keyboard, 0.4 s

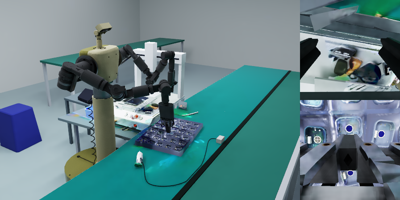R 122 801 1614, 12 98 15, 88 -3 -48, 0. L 174 741 2177, -1 100 1, -33 0 -94, 78. Camera 859, 0 34 94, 100 0 0

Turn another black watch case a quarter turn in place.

R> d6 f11 w12 k1 e3
